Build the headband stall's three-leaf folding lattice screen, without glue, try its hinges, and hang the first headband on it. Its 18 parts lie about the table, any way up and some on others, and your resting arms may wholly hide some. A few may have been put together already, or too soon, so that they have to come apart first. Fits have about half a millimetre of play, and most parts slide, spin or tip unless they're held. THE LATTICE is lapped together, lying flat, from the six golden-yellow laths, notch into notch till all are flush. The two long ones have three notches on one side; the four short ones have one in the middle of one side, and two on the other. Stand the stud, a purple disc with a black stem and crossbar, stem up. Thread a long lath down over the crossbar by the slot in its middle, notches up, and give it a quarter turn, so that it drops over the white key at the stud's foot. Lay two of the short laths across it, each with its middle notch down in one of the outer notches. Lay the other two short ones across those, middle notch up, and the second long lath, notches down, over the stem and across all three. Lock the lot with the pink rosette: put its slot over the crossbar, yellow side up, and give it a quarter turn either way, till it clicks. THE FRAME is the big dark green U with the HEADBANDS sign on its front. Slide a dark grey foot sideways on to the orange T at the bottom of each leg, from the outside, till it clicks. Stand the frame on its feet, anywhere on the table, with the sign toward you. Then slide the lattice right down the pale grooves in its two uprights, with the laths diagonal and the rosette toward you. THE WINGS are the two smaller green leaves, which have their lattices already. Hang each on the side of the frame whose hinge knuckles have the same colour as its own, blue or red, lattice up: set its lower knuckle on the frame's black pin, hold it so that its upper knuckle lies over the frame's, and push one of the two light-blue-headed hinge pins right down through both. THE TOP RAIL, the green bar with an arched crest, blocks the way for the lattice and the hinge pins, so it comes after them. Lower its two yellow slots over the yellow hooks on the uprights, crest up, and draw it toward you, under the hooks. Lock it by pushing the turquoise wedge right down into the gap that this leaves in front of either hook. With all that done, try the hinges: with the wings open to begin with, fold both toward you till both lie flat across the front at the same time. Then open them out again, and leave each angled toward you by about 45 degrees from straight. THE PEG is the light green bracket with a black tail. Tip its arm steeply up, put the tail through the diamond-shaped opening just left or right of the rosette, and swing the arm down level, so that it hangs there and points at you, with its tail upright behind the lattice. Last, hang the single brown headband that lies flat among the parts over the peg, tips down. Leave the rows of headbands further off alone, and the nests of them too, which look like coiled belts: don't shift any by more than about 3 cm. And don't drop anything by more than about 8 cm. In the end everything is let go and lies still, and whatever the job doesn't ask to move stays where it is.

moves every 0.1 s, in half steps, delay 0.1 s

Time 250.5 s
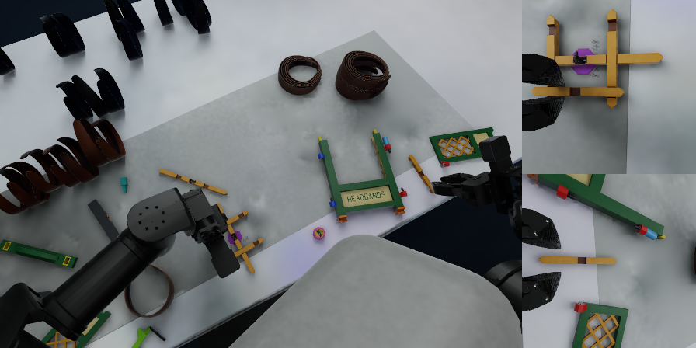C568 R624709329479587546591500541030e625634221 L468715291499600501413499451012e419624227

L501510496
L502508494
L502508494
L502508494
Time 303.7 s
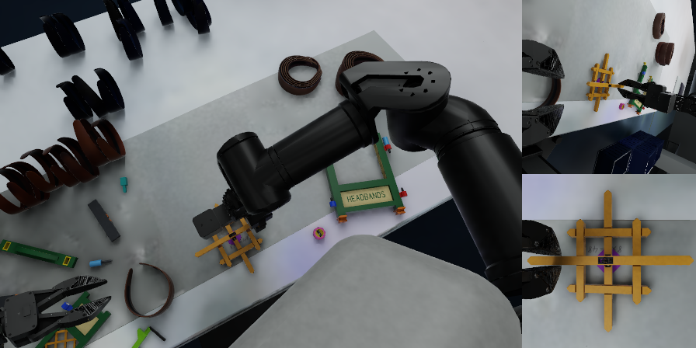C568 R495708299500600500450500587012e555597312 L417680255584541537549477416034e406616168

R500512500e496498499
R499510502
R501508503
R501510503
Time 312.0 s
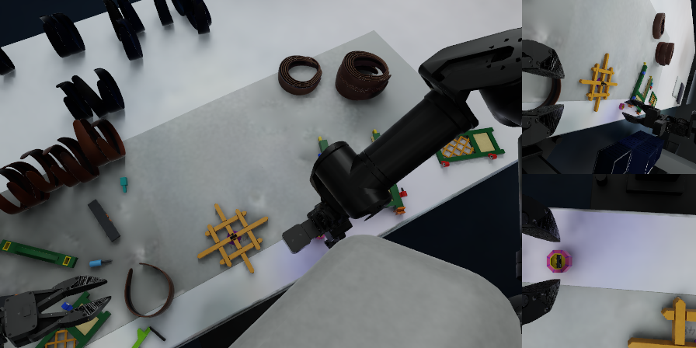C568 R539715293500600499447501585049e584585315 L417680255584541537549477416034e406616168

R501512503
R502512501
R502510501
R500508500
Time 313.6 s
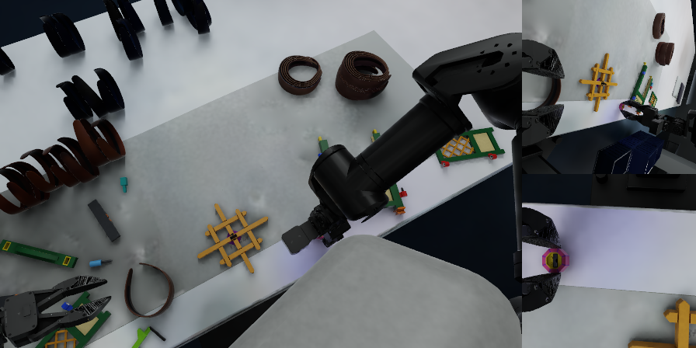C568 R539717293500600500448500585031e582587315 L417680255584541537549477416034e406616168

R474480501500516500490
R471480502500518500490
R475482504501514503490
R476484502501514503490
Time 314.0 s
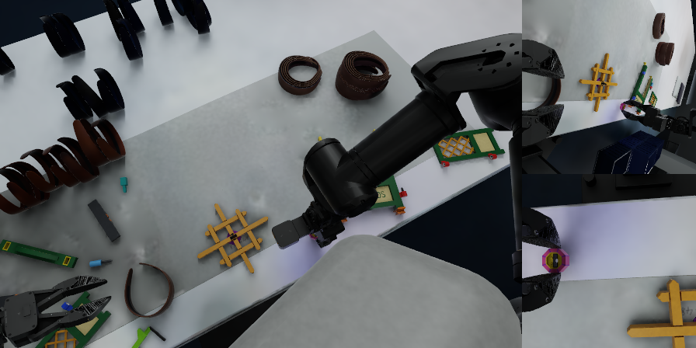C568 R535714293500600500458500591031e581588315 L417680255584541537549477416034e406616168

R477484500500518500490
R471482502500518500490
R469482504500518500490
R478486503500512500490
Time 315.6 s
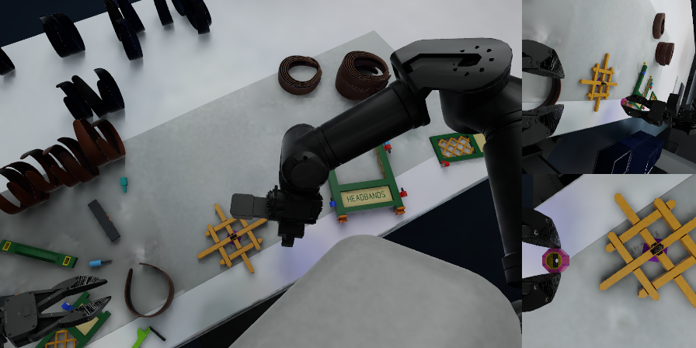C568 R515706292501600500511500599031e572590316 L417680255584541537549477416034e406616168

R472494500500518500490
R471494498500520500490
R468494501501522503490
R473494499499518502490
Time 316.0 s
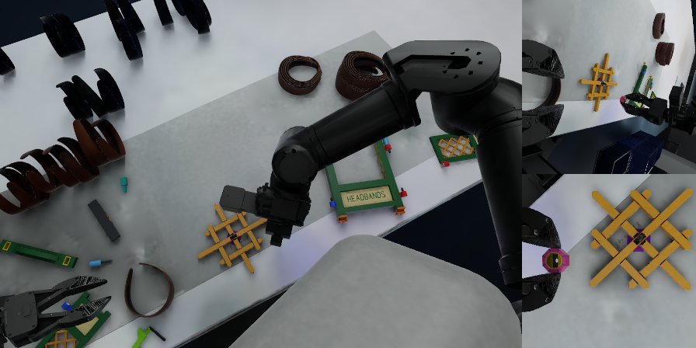C568 R510705292500600500525500597031e569591315 L417680255584541537549477416034e406616168

R475494499500518500490
R470492500500520500490
R468492499500522500490
R472494500500518500490
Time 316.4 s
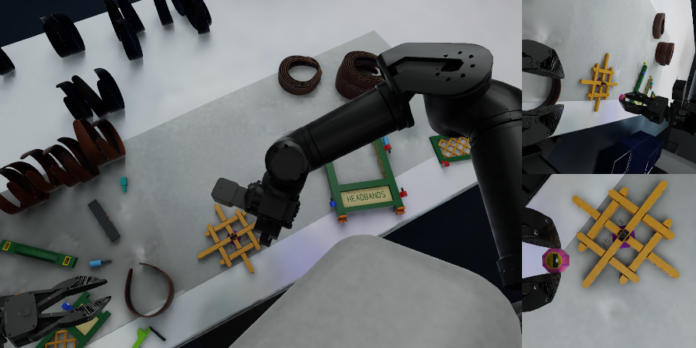C568 R505704292500600500539500592031e567592315 L417680255584541537549477416034e406616168

R474496497500518500490
R471496498500520500490
R469494497500522500490
R473494499500518500490
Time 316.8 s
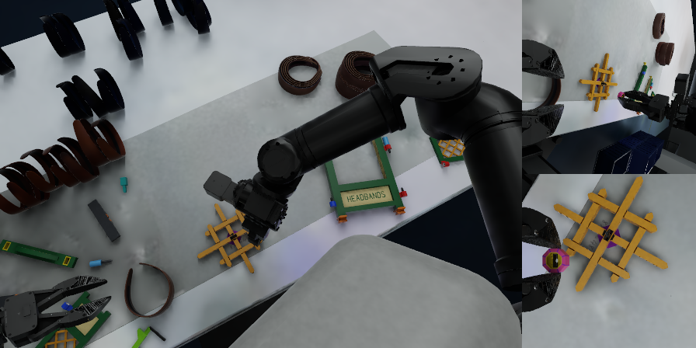C568 R499703292501600500552500585031e564594315 L417680255584541537549477416034e406616168

R474496497499518502490
R471498498499520502490
R471500498500520500490
R473500499500518500490
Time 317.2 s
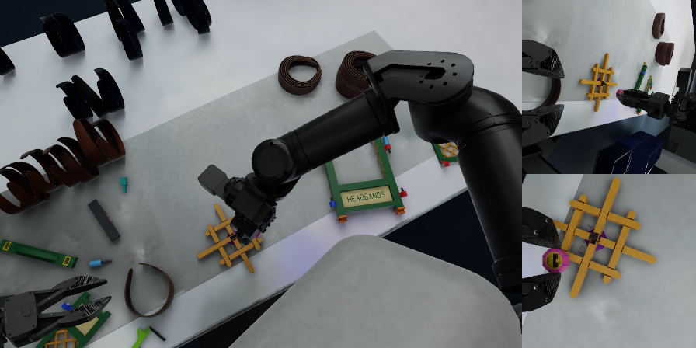C568 R494703292500600500564500577031e563595314 L417680255584541537549477416034e406616168

R475502497500516500490
R477504498500514500490
R478504496500514500490
R482502498500514500490
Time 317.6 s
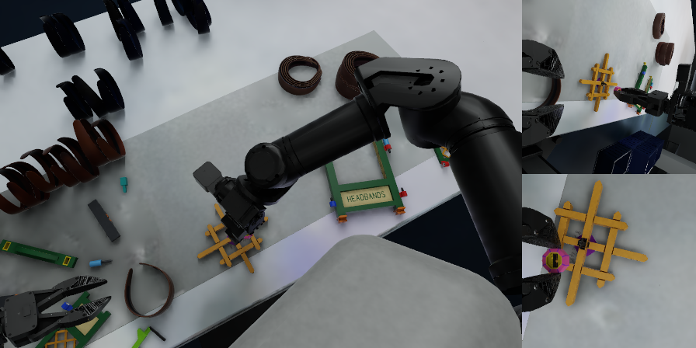C568 R489704291500600500573500569031e560598313 L417680255584541537549477416034e406616168

R484502496500512500490
R484502498500510500490
R488502498
R490502498500506500490
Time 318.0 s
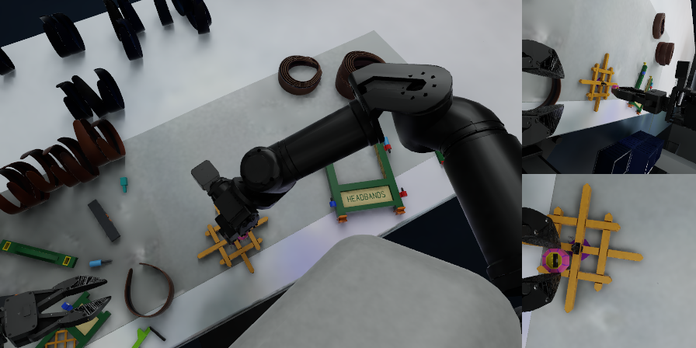C568 R486705291500600500578500563031e558599313 L417680255584541537549477416034e406616168

R489502500500508500490
R488502498499506502490
R490500498500506500490
R490500498500506500490
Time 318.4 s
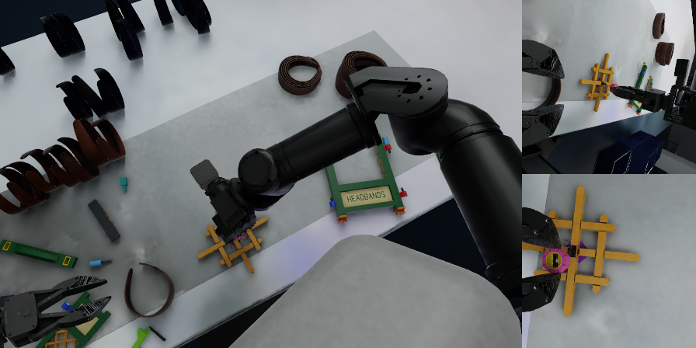C568 R485706291500600500581500559031e557601312 L417680255584541537549477416034e406616168

R488500498500506500490
R490502498498506499490
R490502498498506499490
R491502501500506500490e501516496
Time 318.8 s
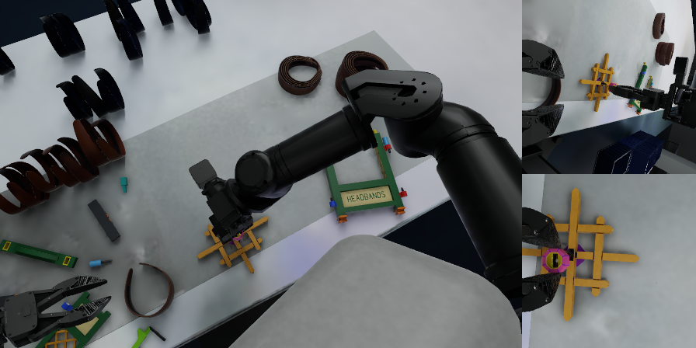C568 R483706291501600500583500555031e556602311 L417680255584541537549477416034e406616168

R490500498e504518495
R490502498499506502490
R491502501499506502490
R491502501500506500490
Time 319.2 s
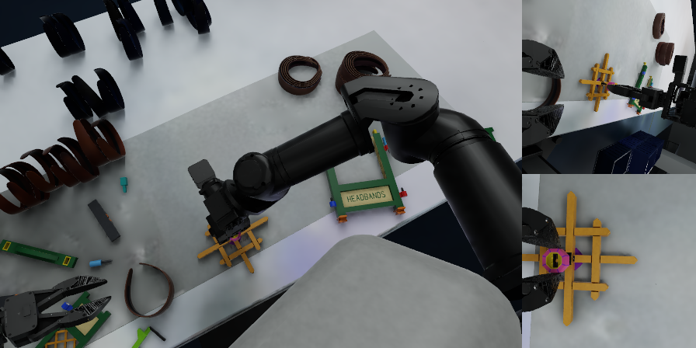C568 R481707291500600499585500552031e556604311 L417680255584541537549477416034e406616168

R493500502
R494498498
R496498499
hold
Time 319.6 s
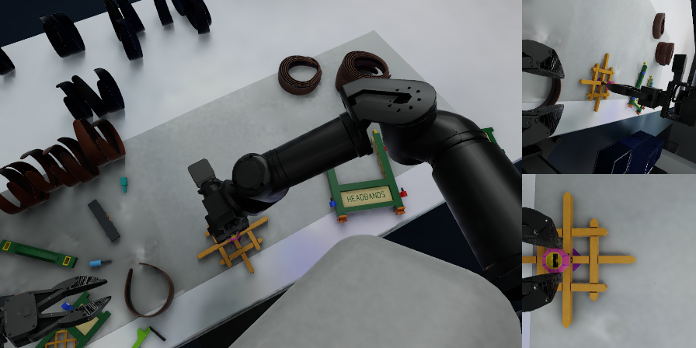C568 R481707291501600499586500551031e556605310 L417680255584541537549477416034e406616168

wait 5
R500504500
R500508500502500501490
R500512500
R501512498
R501512498
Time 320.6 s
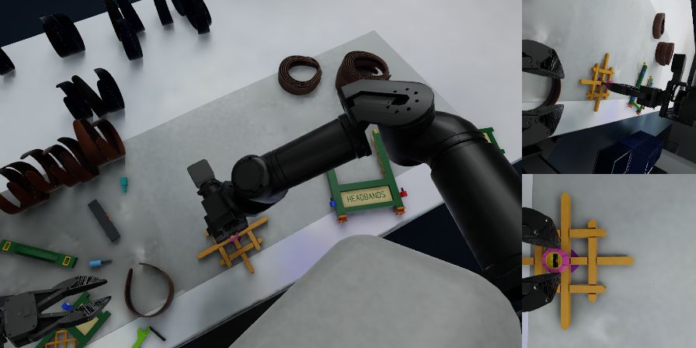C568 R480708291500600500587500550031e555606310 L417680255584541537549477416034e406616168

R501512498
R503510497
R503510499
R503510499
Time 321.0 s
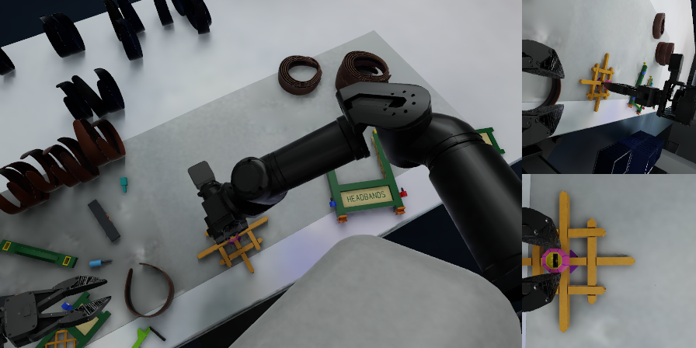C568 R480710291500600500587500550031e555607310 L417680255584541537549477416034e406616168

R503512499e504518495
R501510498e504518495
R501510498
R502508501
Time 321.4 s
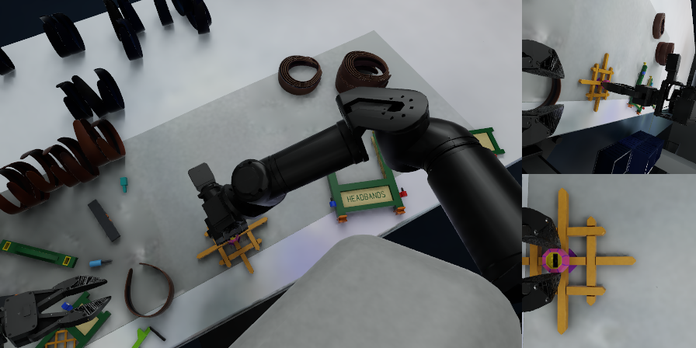C568 R480712291500600500586500550031e555609309 L417680255584541537549477416034e406616168

R502508501
R502508501
R501510498
R501510498
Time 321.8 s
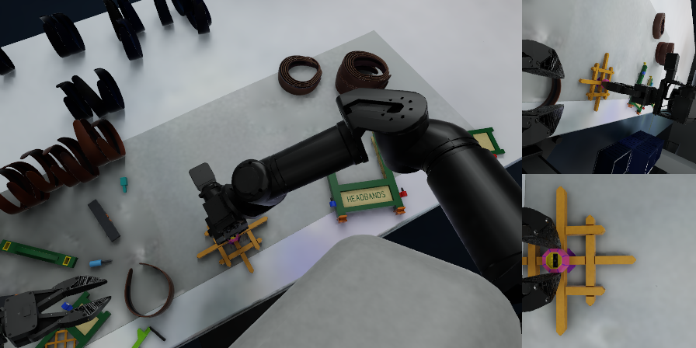C568 R480713291500600500587500550031e555609309 L417680255584541537549477416034e406616168

R503506499
R503504499
R503502499
R503502499
R503504499
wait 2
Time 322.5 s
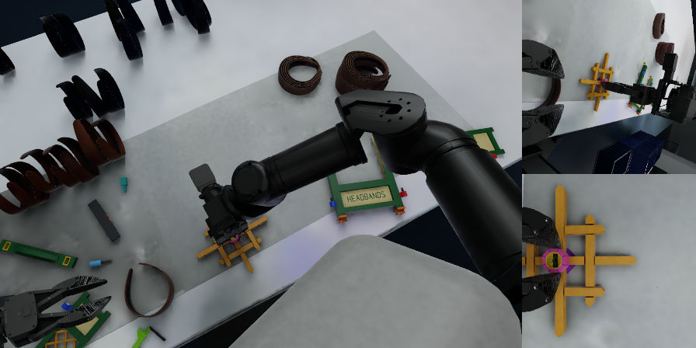C568 R480714291500600500586500550031e555610308 L417680255584541537549477416034e406616168

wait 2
L525512513502500505496
L550522527505500508500
L564524528505502508500
L563530525505502508500
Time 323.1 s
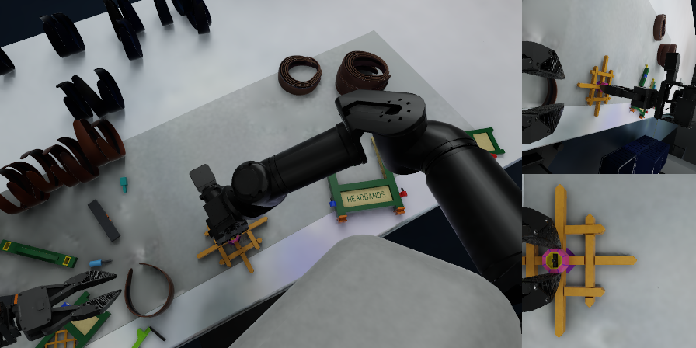C568 R480714291500600500586500550031e555610308 L423683259581544539551481416031e407616167

L563534525505502508500
L563536525504502506500
L561534526504502506500
L559536530505502508500
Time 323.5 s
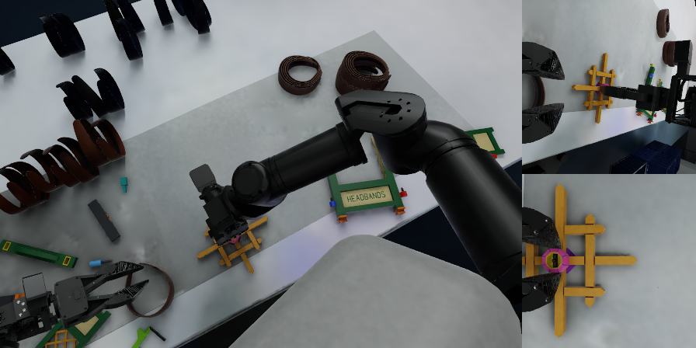C568 R480714291500600500586500550031e555610308 L434690265578548540551488415031e409620167

L559534530505502508500e523540506
L558538528506502506500e529544508
L554542528507500505500
L547542523505500504500
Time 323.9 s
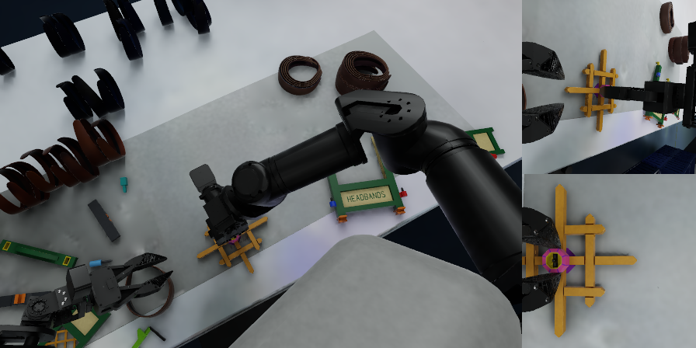C568 R480714291500600500586500550032e555610308 L445699270575551541551494414031e413627168

L531526515
L521524512501500503500
L515528512
L517528511502502501500
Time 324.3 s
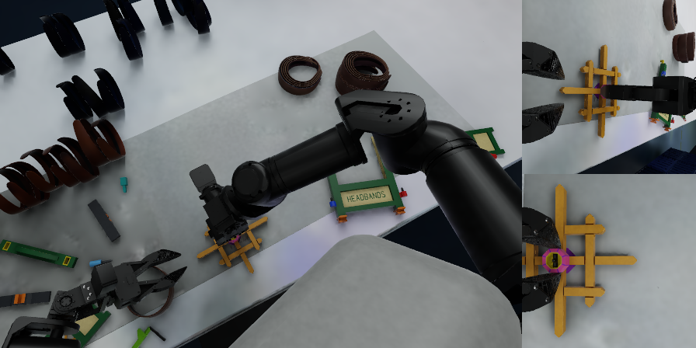C568 R480714291500600500586500550032e555610308 L451705273574553542551497414031e416631170

L514522509
L512518509502500501500
L511514506
L507512505
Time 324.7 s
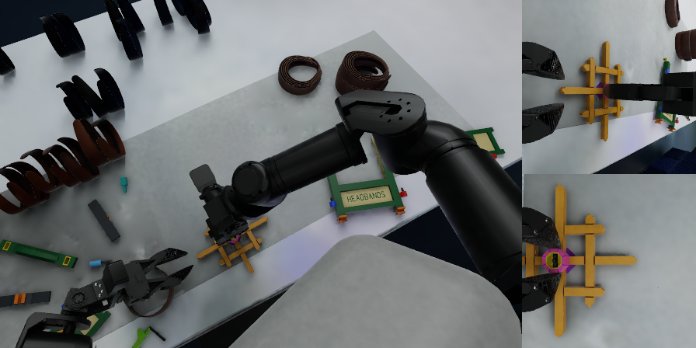C568 R480714291500600500586500550032e555610308 L453709275574553542550499414031e419635172

L505510504
L504508506501500503500
L507508505
L509508505
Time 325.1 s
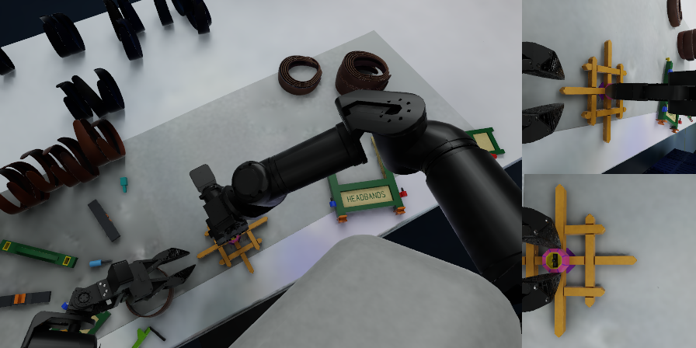C568 R480714291500600500586500550032e555610308 L454712275573553542550500414031e420636173

L507506505
L503502503
hold
hold
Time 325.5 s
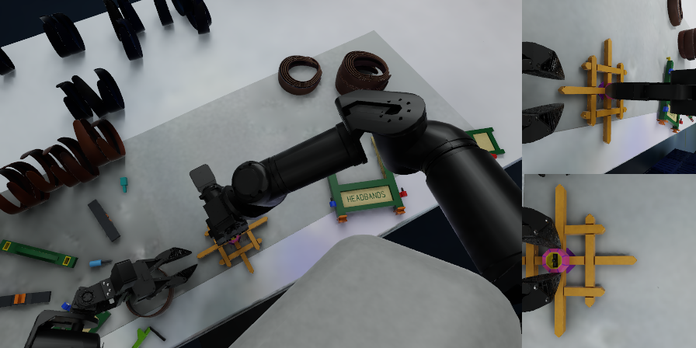C568 R480714291500600500586500550032e555610308 L455712276573553542550500414031e420637174

hold
L510506508
L517512512
L521514512
L511508506
L509506505
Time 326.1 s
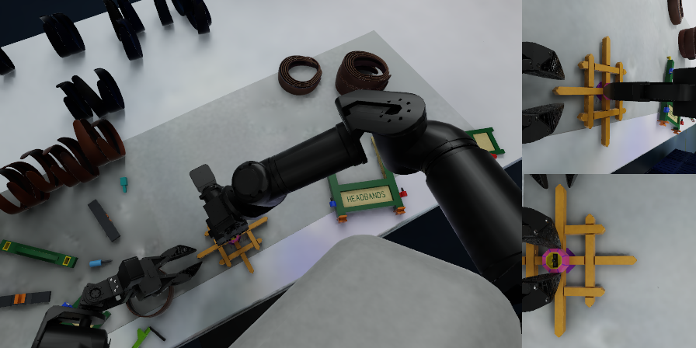C568 R480714291500600500586500550032e555610308 L458714277573553542550500413031e422638175

L508506507499500502500
L510506508
L510504508
L508506507
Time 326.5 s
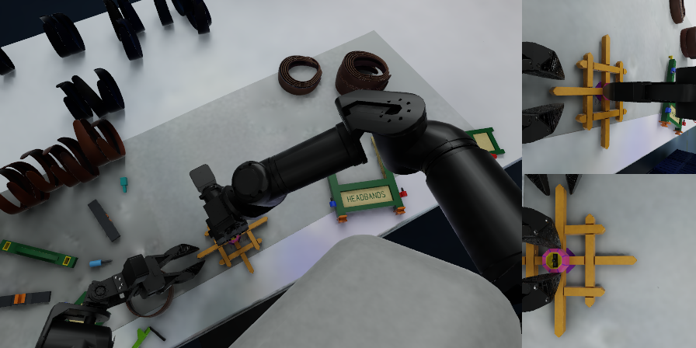C568 R480714291500600500586500550032e555610308 L460715279573554542550500413031e422639176

L507508505
L507506505
L505502504499500502469
L502502501499500502469
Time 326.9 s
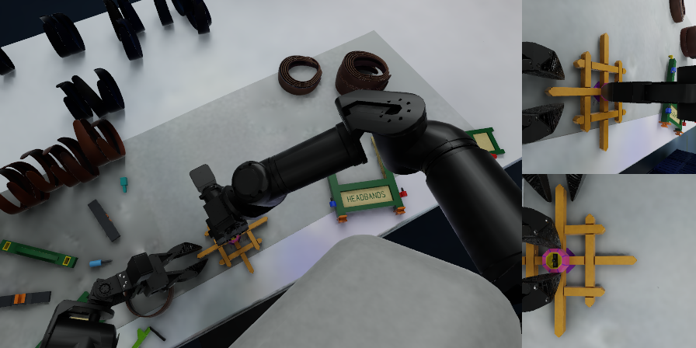C568 R480714291500600500586500550032e555610308 L461717280573554542550500413026e423640177

L502498501500500500479
L500500500500500500490
L500500500500500500490
L500500500500500500490
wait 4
R500500500500484500490
R500502500500468500490
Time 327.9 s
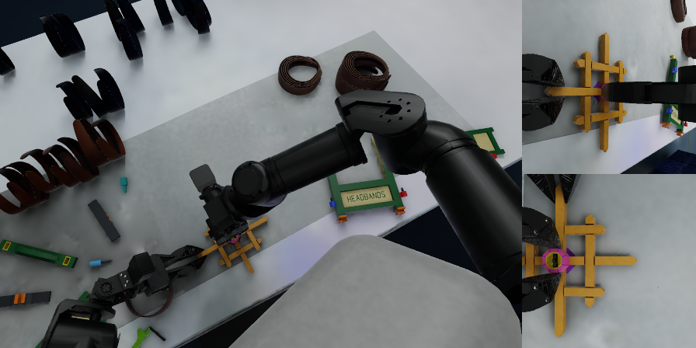C568 R480714291500600500585500552032e554609308 L461717280573554542550500413012e423640177

R499500502501462498490
R499500502501460498490
R499500504500460500490
R499500504500462500490
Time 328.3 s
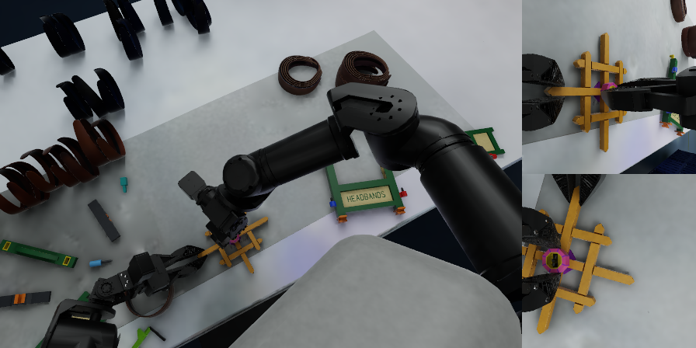C568 R480714291500600500567500574032e550606308 L461717280573554542550500413012e423640177

R499500504502462501490e477496492
R499500502502460501490e479498492
R497500501500462500490
R497500501501462498490
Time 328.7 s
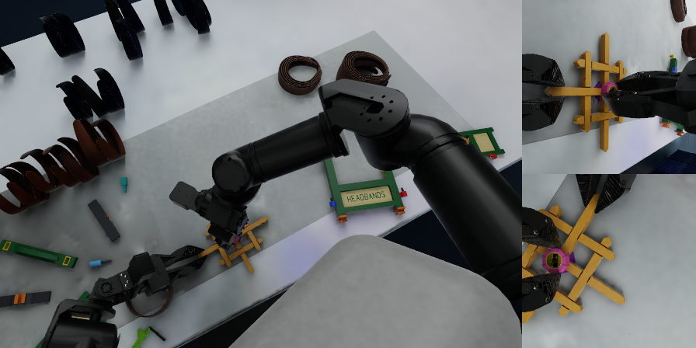C568 R480714291500600500543500590032e545604307 L461717280573554542550500413012e423640177

R497500501503462499490
R497500501502460501490
R499500502500460500490e486500493
R499500502500460500490e488504493
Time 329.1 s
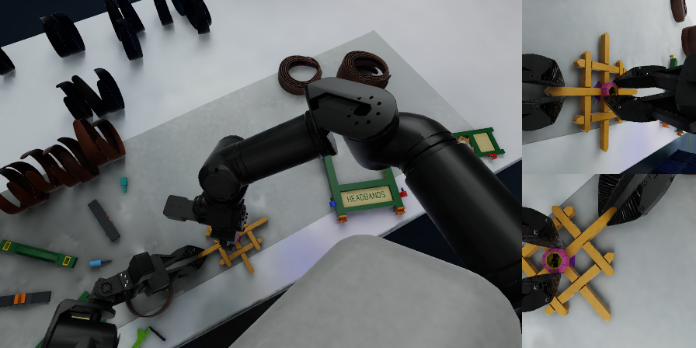C568 R480714291500600500516500599032e540601306 L461717280573554542550500413012e423640177

R498500499500462500490
R498500499502462501490
R500500500502460501490
R500500500502460501490
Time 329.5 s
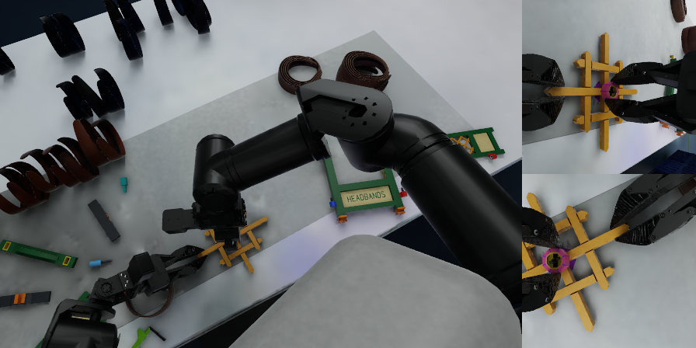C568 R480714291500600499488501599032e537600305 L461717280573555542550500413012e423640177

R500500500502460501490e494494498
R500500500500458500490e498496499
R499500497500460500490
R500500500500460500490
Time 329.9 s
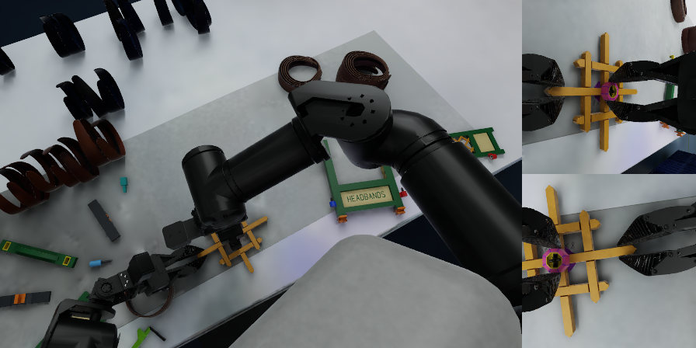C568 R480714291500600500459501591031e536598305 L461717280572555542550500414012e423640177

R500500500502476501490
R500500500502492501490e502504501
hold
hold
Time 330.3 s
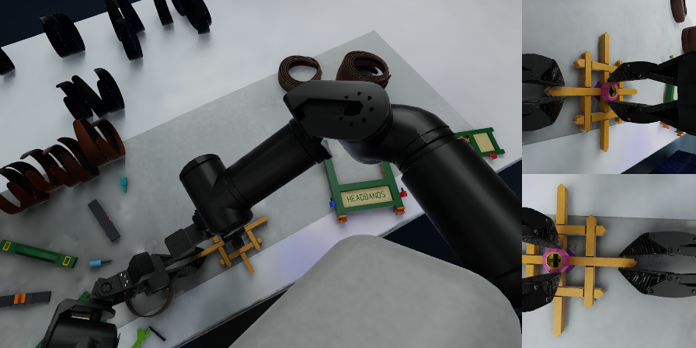C568 R480714291500600500447500585032e536595305 L461717280572555542550500414012e423640177

hold
hold
R500500500500500500514 L500500500500500500515
R500500500500500500514 L500500500500500500515
R500500500500500500511 L500500500500500500513
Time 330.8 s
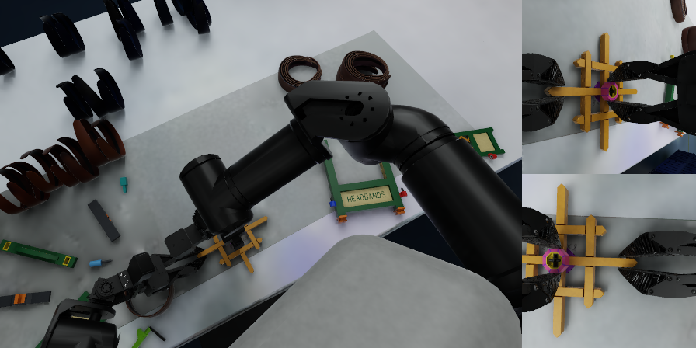C568 R480714291500600500447500585035e536596305 L461717280572555542550500414016e423640177

R500500500500500500505 L500500500500500500506
hold
hold
hold
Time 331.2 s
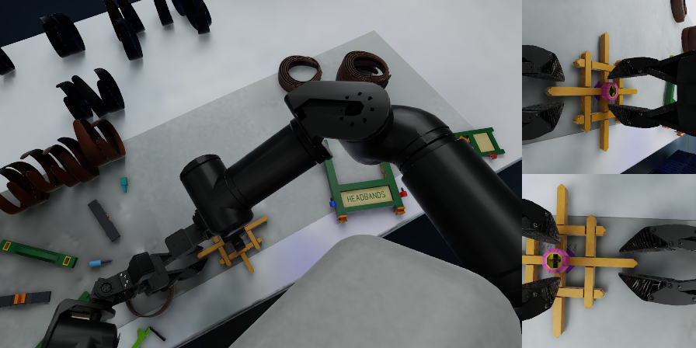C568 R480714291500600500447500585044e536596305 L461717280572555542550500413026e423640177

hold
R500488500 L491492495
R500476500 L483486489
R497468501 L477484487
R497476501e511504506 L485490488
R497476501e513508505 L485490488
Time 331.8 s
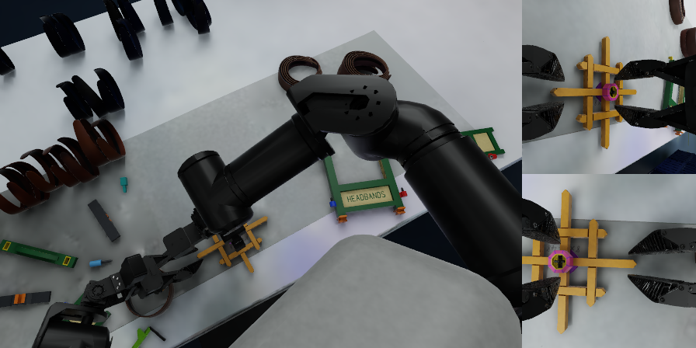C568 R480710291500600500447500585044e537594306 L458714278572555542550500414026e421638175

R498476493 L481486487
R498470495 L477484487
R498476499 L484490490
R498488499 L494496494
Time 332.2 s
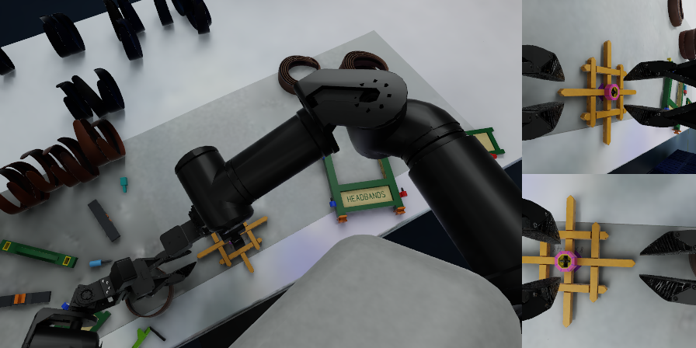C568 R480705291500600500447500585044e538594307 L454711276572555542550500414026e419636174

hold
hold
hold
hold
L483488505498484499520
